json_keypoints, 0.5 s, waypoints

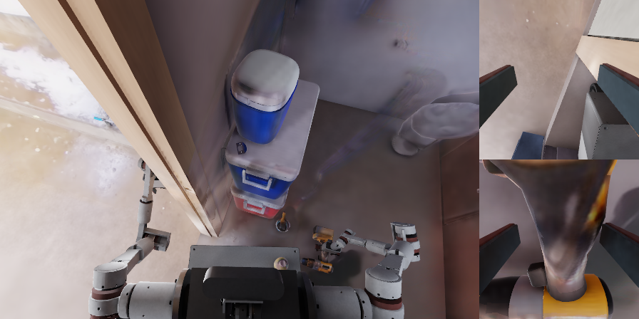R 246 -498 74, -1 -1 -100, -25 -97 1, 78. L 460 413 530, -3 2 -100, 1 -100 -2, 78. Camera 41 -2 1716, 46 3 -89, 2 -100 -2
{"right": {"points": [247.0, -496.3, 194.0, 257.9, -450.0, 73.4, 233.2, -545.0, 74.7]}, "left": {"points": [464.2, 410.8, 650.2, 461.0, 363.7, 529.4, 459.6, 461.9, 531.1]}}

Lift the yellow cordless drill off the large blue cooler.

{"right": {"points": [246.3, -497.5, 169.0, 252.1, -470.3, 48.6, 237.3, -527.2, 49.4]}, "left": {"points": [464.2, 410.6, 650.2, 460.9, 363.6, 529.4, 459.5, 461.8, 531.1]}}
